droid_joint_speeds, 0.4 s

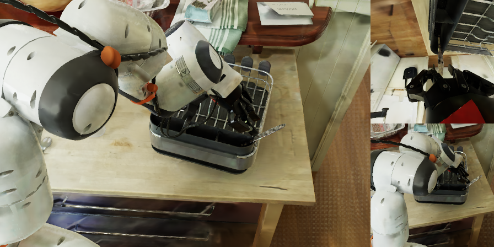R joints 6 11 -20 -127 -56 140 106, 550 -242 213, 9 -62 -78, 98 20 -5, 47. Camera -130 -340 1050, 57 25 -78, 40 -92 0

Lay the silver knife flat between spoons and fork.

[-0.04, 0.10, -0.02, 0.02, -0.06, 0.10, 0.02, 0.48]
